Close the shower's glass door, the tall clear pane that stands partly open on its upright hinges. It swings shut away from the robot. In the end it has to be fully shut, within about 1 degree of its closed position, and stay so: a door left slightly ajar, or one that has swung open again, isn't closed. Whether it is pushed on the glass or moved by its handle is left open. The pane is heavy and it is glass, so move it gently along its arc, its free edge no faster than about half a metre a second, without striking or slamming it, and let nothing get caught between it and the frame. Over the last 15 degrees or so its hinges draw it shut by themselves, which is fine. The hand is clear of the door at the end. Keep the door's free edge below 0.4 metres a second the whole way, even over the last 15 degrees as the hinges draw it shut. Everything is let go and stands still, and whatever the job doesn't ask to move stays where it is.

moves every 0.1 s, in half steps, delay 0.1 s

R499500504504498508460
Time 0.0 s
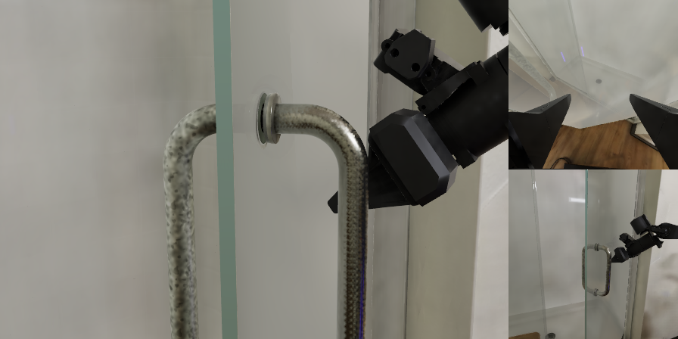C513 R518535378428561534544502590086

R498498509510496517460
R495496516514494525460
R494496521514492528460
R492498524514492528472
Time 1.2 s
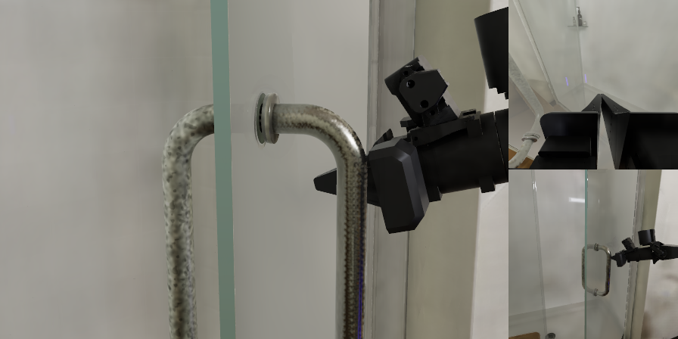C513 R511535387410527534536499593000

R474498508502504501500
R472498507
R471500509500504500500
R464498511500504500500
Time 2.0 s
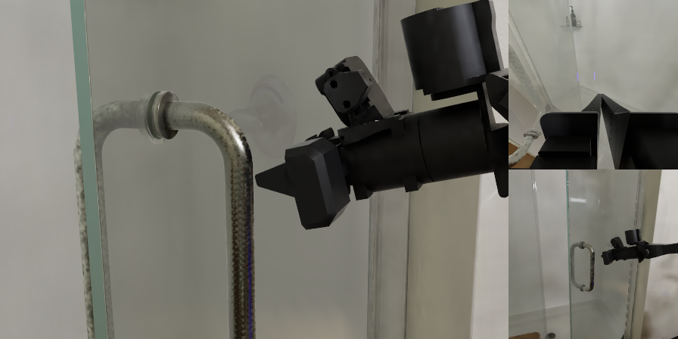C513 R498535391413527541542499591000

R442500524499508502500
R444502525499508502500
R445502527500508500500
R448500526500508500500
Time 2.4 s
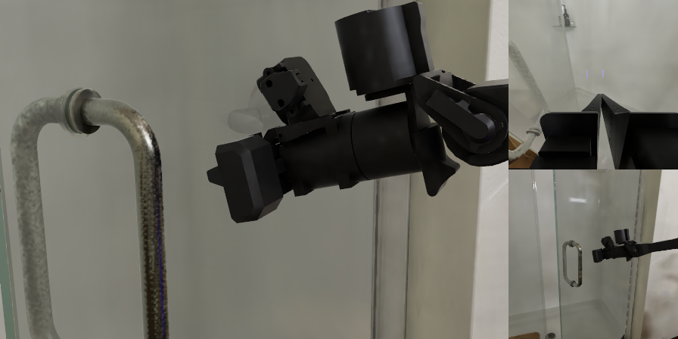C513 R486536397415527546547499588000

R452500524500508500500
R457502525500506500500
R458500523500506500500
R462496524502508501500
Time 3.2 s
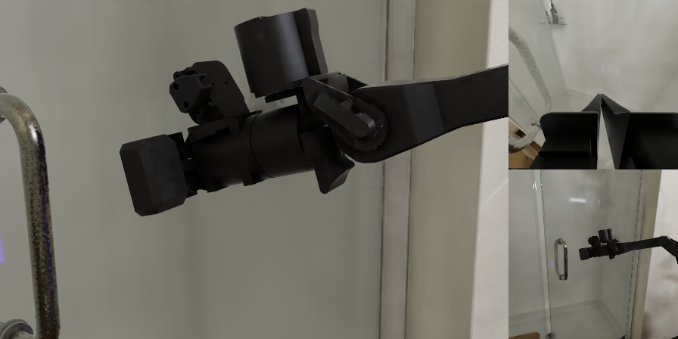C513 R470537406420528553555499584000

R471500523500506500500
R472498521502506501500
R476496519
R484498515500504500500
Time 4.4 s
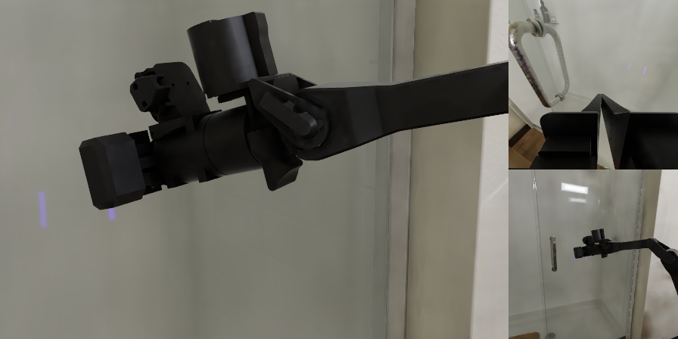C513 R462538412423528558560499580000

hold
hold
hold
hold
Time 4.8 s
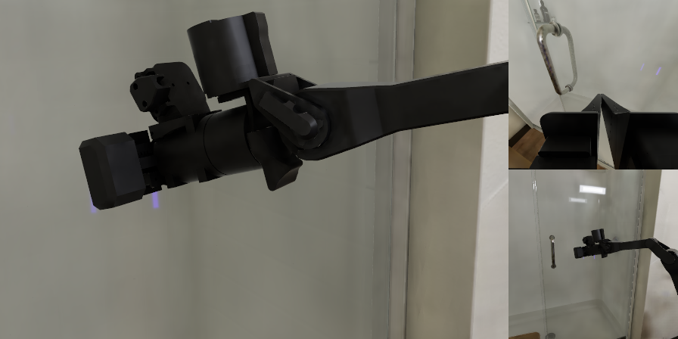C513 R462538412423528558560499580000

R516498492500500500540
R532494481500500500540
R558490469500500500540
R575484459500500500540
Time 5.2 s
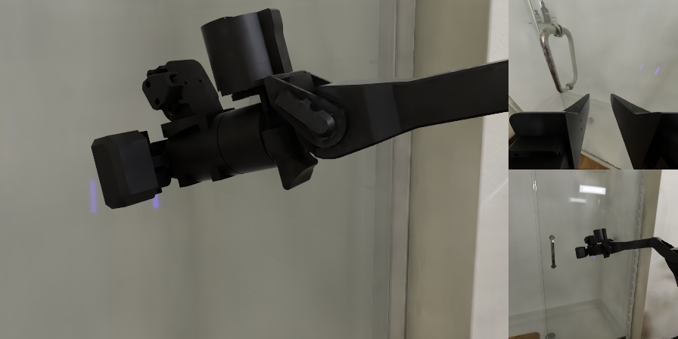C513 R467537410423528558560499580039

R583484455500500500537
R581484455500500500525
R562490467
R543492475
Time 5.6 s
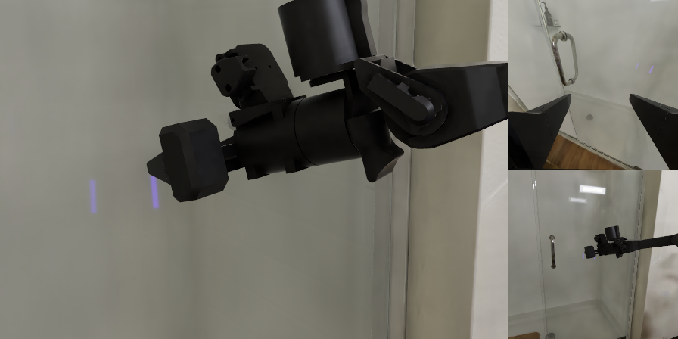C513 R482533402423527558560499580086

R520496487
R508500499
hold
hold
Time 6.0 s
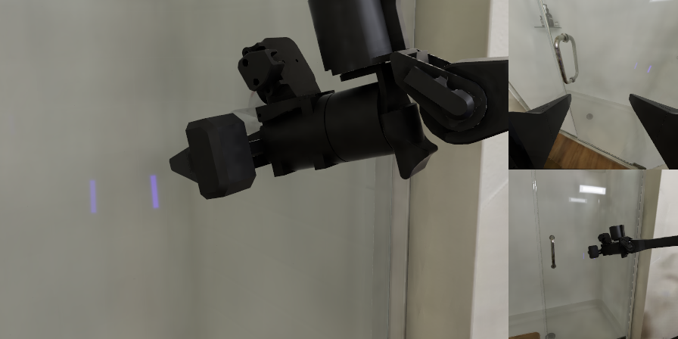C513 R486532399423527558560499580086

hold
hold
hold
hold
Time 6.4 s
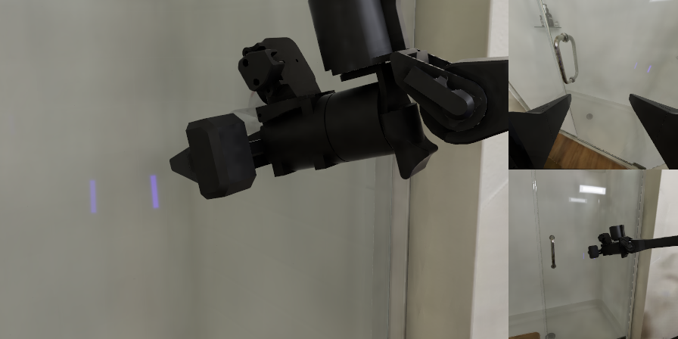C513 R486532400423527558560499580086

hold
hold
hold
hold
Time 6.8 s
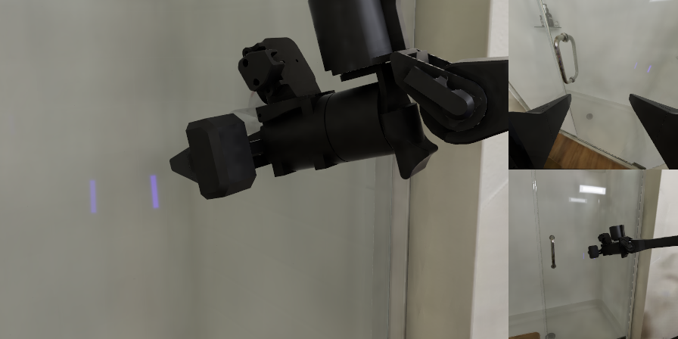C513 R486532400423527558560499580086

hold
hold
hold
hold
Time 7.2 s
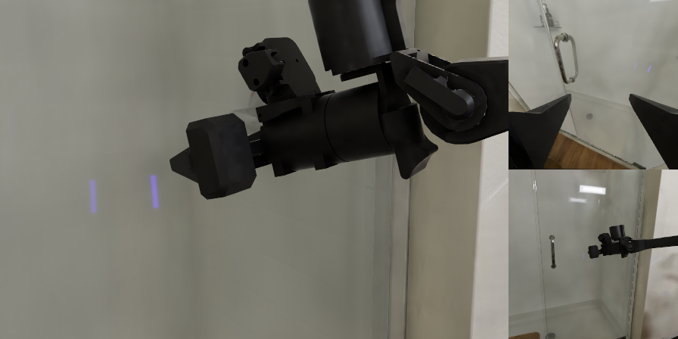C513 R486532400423527558560499580086

done
